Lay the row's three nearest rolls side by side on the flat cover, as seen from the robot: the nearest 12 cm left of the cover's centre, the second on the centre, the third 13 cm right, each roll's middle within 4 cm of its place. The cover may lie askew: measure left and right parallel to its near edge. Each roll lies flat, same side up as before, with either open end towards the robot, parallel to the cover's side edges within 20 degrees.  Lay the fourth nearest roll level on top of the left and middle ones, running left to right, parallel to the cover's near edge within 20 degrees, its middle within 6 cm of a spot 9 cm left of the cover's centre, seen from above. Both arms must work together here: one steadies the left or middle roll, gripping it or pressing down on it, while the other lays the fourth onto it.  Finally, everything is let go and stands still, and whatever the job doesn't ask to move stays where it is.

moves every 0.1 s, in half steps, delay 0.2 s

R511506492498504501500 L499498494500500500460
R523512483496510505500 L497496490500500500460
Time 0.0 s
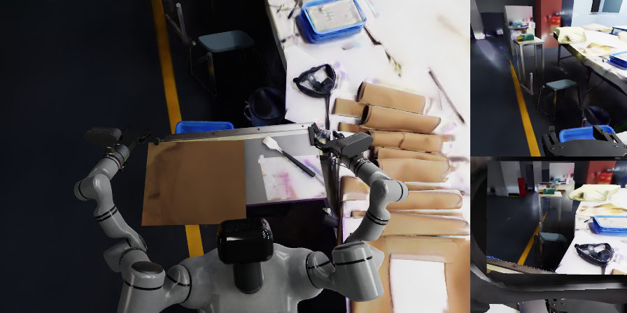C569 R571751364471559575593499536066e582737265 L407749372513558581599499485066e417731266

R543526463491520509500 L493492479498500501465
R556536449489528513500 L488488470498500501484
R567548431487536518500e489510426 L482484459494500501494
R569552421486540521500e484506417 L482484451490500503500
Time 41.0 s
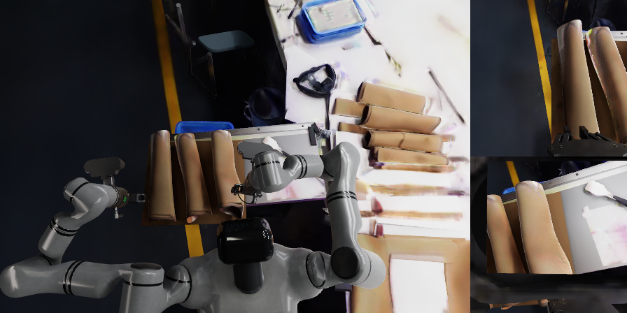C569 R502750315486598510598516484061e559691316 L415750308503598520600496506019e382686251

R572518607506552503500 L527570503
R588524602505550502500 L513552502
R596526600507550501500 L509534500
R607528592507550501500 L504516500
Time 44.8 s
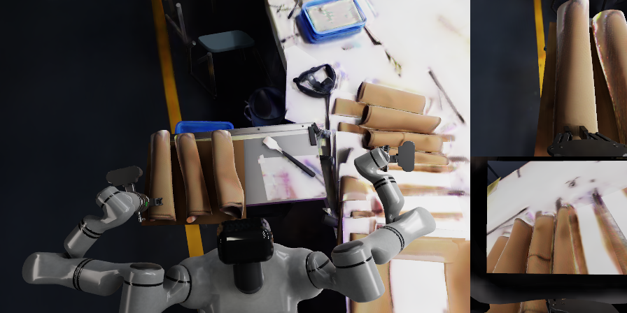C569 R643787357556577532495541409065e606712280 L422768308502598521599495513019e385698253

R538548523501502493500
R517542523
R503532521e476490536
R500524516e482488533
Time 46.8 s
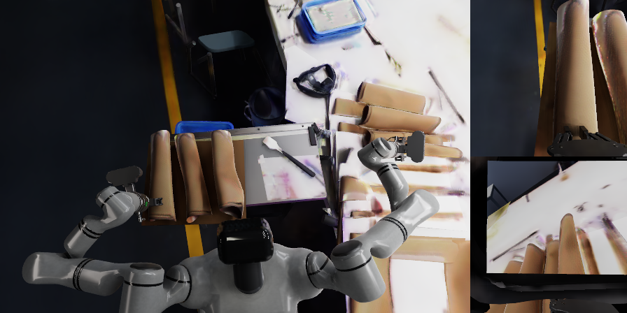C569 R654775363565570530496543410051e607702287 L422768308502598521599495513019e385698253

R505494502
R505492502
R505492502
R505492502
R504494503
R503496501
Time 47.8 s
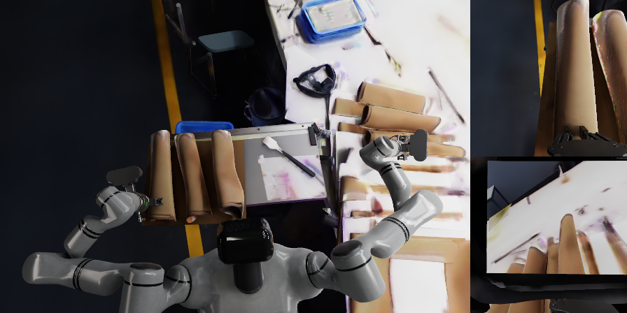C569 R654773363566569530496544410051e608701287 L422768308502598521599495513019e385698253

hold
L500504500
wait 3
L500508500
L500512500
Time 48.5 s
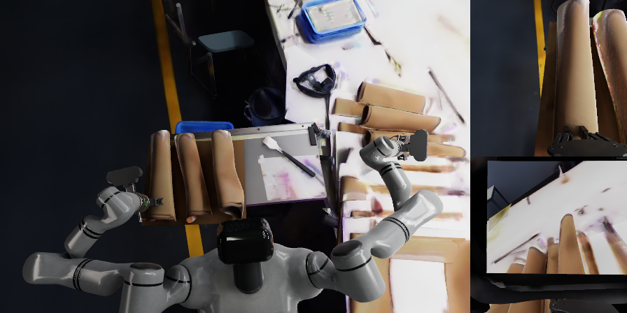C569 R655773363566569530496544410051e608701287 L422768308502598521599495513019e385698253

L502508499
L502502499
hold
L500498500
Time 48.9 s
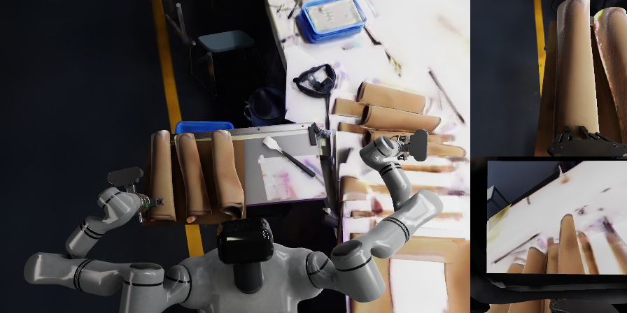C569 R655773363566569530496544410051e608701287 L422769308502598521599495513019e385699252

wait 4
R497484504
R494468506500498500490 L500500500
R475446530500486500490 L500502500
R456432549499476498490
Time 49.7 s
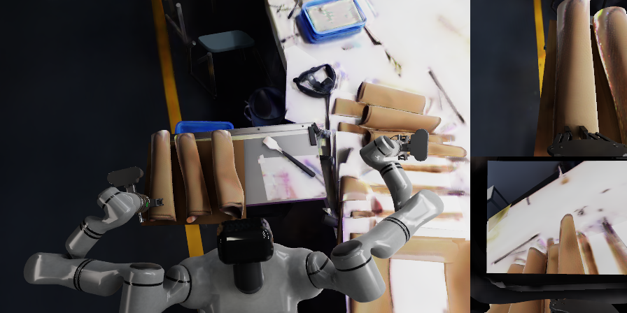C569 R654770363566569531496543410051e609699287 L423769308503598521599495513019e385699252

R429432575501466497490
R409442588499458498490 L500502500
R391458592500452500490 L500504500
R385466590502452499490e484502520
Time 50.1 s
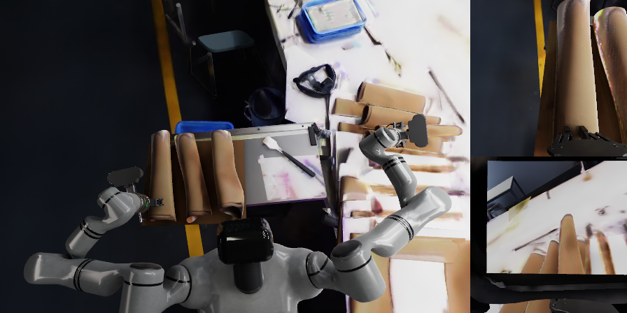C569 R644759373560569541514542410051e610694289 L423769308502598521599495513019e385699252

R379478580499452498490e482510521 L500500500
R372484575500452500490
R364488568501452502490
R363488561500452500490 L500498500
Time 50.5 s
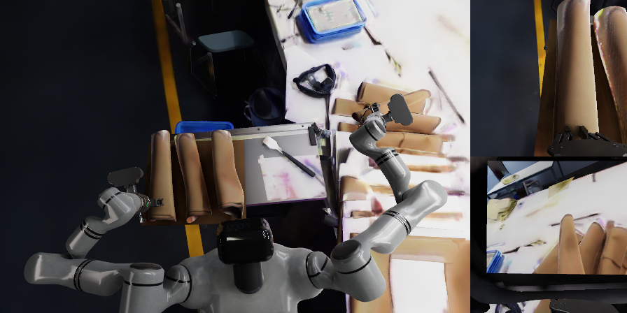C569 R622752390544568559544541420051e607693293 L423770308502598521599495513019e386699252

R357490551500452500490
R354488546500454500490
R353492535500452500490e471516523
R348492531502452499490e469518522
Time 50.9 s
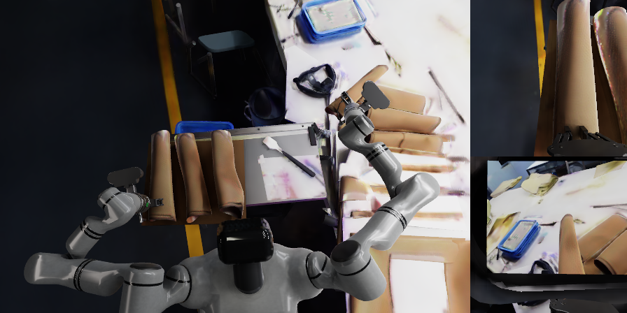C569 R595749402523568570569540439051e603693297 L423770308502598521599495513019e385699252

R348498517501454502490
R345496512501452502490 L500500500
R349492503501454502490 L500502500
R349494496500454500490
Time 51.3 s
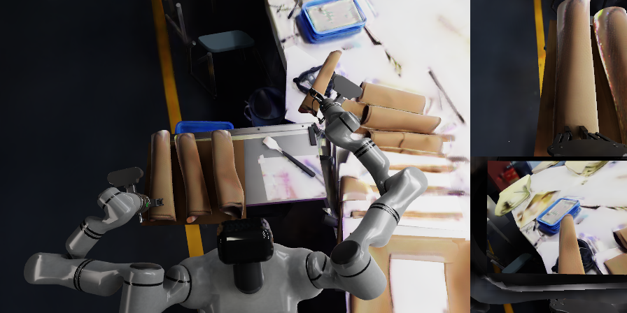C569 R566748407499567574586538466051e597694302 L423770308502598521599495513019e385699252

R348494485500452500490e463516520 L500504500
R350494480501454502490e460520519
R349498466500454504490
R351498461501452502490 L500502500
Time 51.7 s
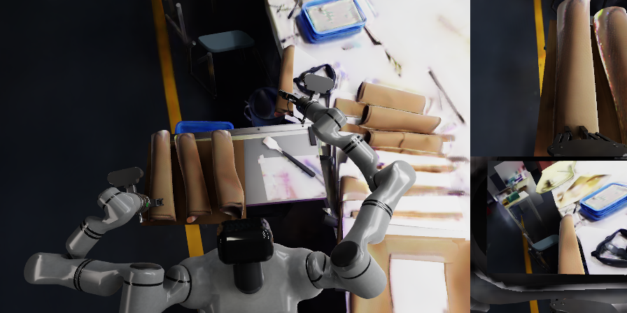C569 R537746406476567571593536497051e591695306 L423770308502598521599495513019e385699252

R355496452501452502490 L500500500
R357496444501454502490
R362496434501452502490
R365496428501452502490e448518513
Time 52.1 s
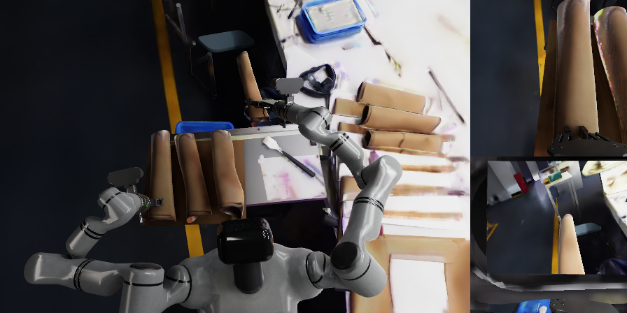C569 R509746397454566559589535529051e584696310 L423770308502598521599495513019e386699252

R370496421500452504490e447522511
R371500411499450503490 L500498500
R381502403499450503490
R385498399499450503490
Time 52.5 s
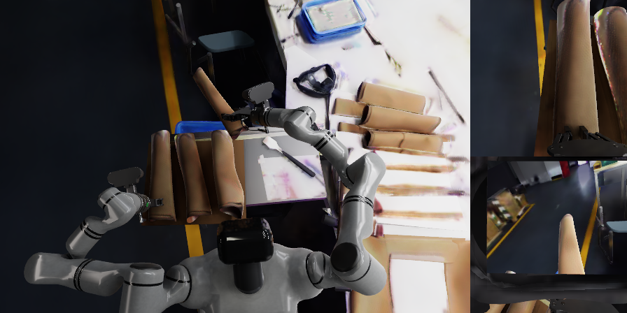C569 R484745383437566542574534559051e575698312 L423770308502598521599495513019e386699252

R396504388497448504490
R400504384499446503490
R409510376497448504490
R415512373497446504490
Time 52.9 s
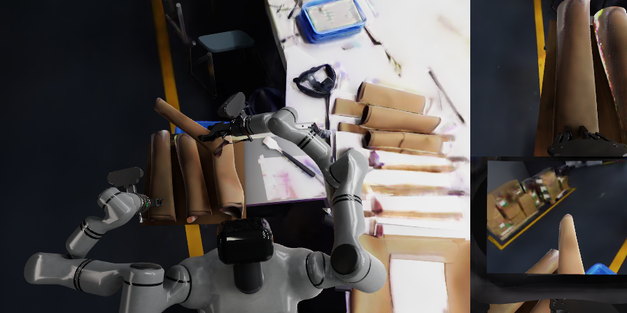C569 R463746363426565517547533582051e564699314 L423770308502598521599495513019e385699252

R432526375499448503490 L500500500
R441534380499452503490 L500502500
R460544410496466502490
R472546440496478502490 L500504500
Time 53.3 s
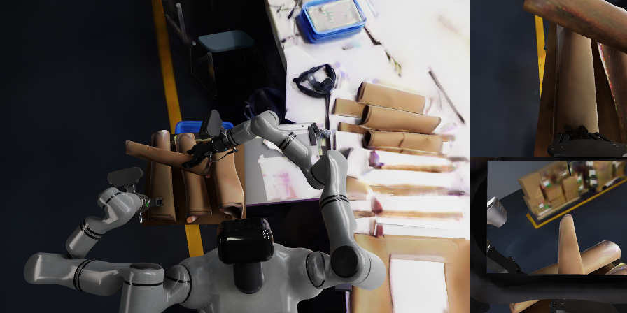C569 R449751340424564489514531594051e552701313 L423770308502598521599495513019e385699252

R485536469496490502490
R489524481
R493510492498498501515 L500500500
R497504495498500501515
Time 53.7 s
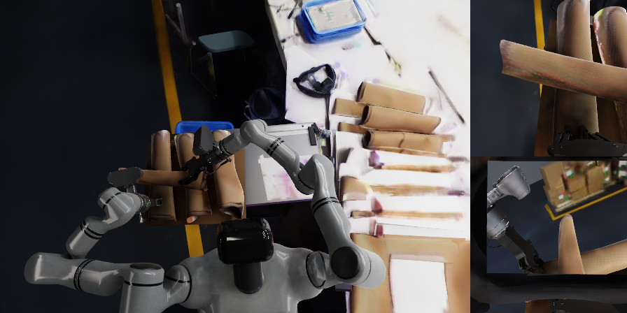C569 R445759330426564478500532595051e545703311 L423770308502598521599495513019e386699252

R497502495500500500514
R498502496
hold
hold
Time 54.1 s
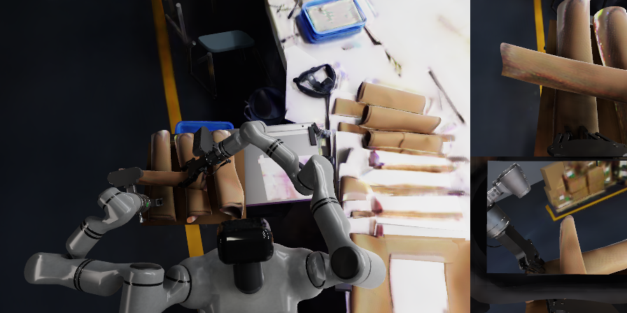C569 R445759329426563478500533594064e544704311 L423770308502598521599495513019e386699252

hold
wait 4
R508488502 L500488500
R516476505 L498476501
R532452512 L492450502
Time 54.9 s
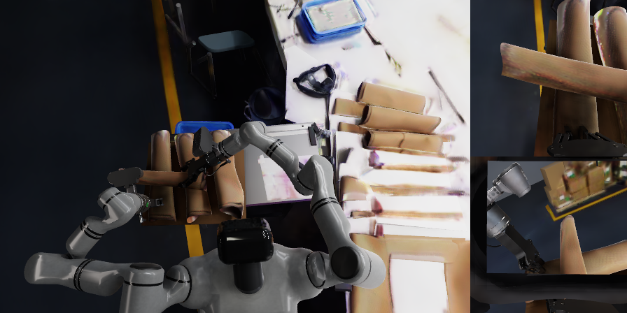C569 R445759329426563478500533594065e545703311 L423769308503598521599495513019e385699252

R543434515 L489430501
R546418521 L476420502
R546412521 L466418500
R535428518 L453424498
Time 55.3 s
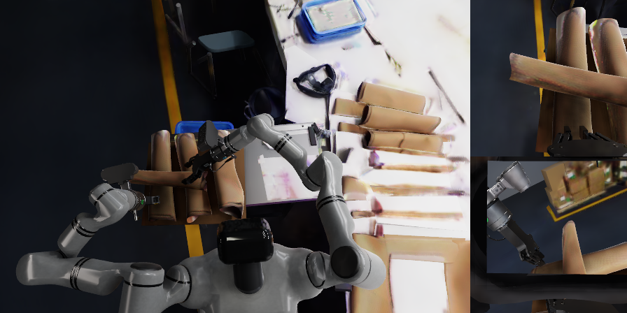C569 R451749330426563477500534594065e551700313 L421759308503598521599494513019e384692253

R523448513 L449432498
R512474505 L457454496
R504488503 L469472497
L484488495
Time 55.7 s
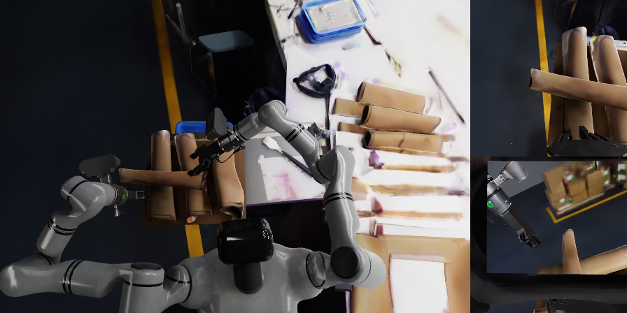C569 R457737333426563478500533594065e556695315 L413745308503598521599494513019e382683251

L494496497
hold
hold
hold
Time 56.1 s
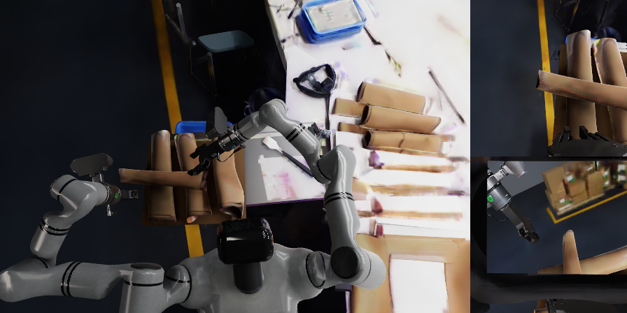C569 R457737332426563478500533594065e556694316 L410742308503598521599494514019e382681249

hold
hold
hold
hold
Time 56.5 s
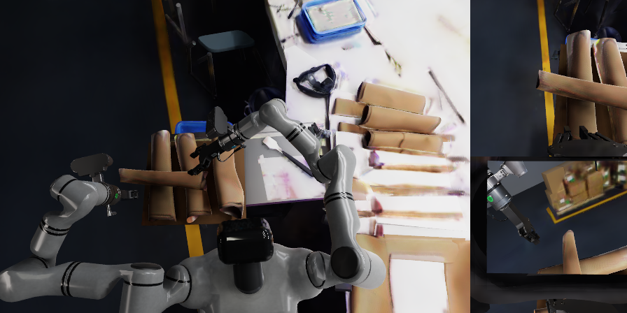C569 R457736333426563478500533594065e556694316 L410742308503598521599495513019e382681249

hold
hold
hold
hold
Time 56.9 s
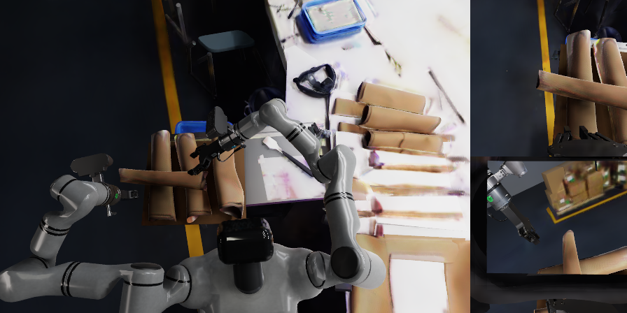C569 R457736333426563478500533594065e556694316 L410742308502598521599495513019e382681249

hold
hold
hold
hold
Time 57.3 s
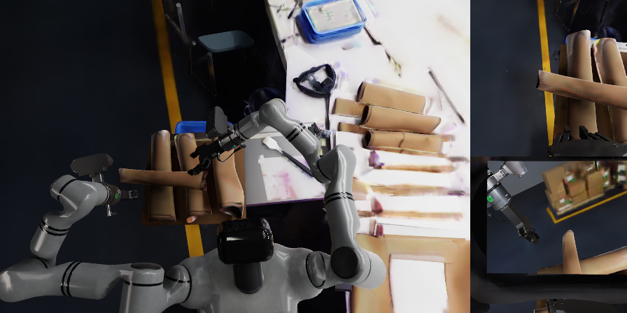C569 R457736333426563478500533594065e556694316 L410742308502598521599495513019e382681249

done
